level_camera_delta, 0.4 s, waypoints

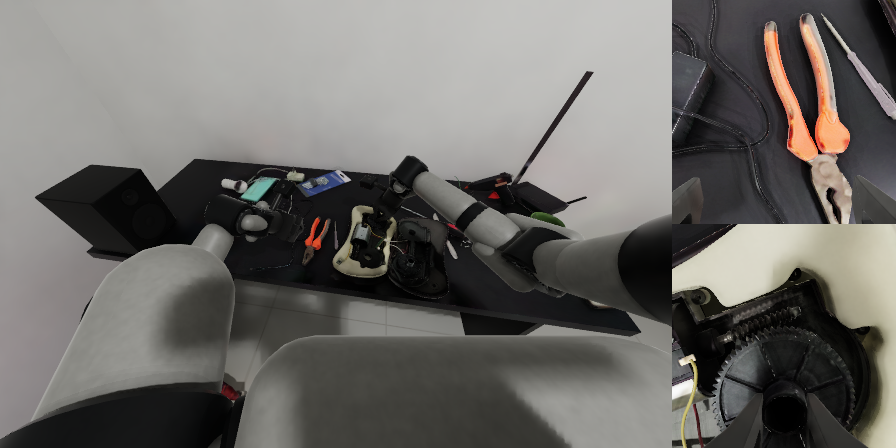R 137 514 537, -27 94 20, 61 1 79, 19. L -131 462 451, 31 74 60, 89 0 -46, 67. Base. Camera 591, 0 71 70, 100 0 0

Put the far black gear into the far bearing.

R500505499501499500494 L500500500500500500501
